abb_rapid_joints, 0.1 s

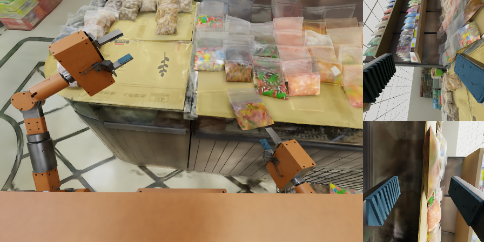R joints 68 -56 -101 -127 -17 20 -47, 344 -303 16, 95 24 -17, 17 5 98, 61. L joints -102 -91 87 -122 113 -62 -47, 512 175 263, 62 -78 10, 7 -8 -99, 73. Torso joints 100. Base. Camera 63 0 575, 53 0 -85, 1 -100 0
T_ROB_R: MoveAbsJ [67.6,-55.8,-101.2,-126.7,-17.2,19.8,-46.6], vmax, fine, tool0;
T_ROB_R: g_MoveTo 60.5;
T_ROB_L: MoveAbsJ [-101.9,-91.3,86.8,-121.7,113.0,-61.7,-46.6], vmax, fine, tool0;
T_ROB_L: g_MoveTo 72.5;
Set_torso [99.9];
Set_base [0.0,0.0,0.0];

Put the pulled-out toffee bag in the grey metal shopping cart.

T_ROB_R: MoveAbsJ [68.6,-55.8,-101.6,-126.6,-16.6,20.5,-46.9], vmax, fine, tool0;
T_ROB_R: g_MoveTo 60.3;
T_ROB_L: g_MoveTo 71.9;
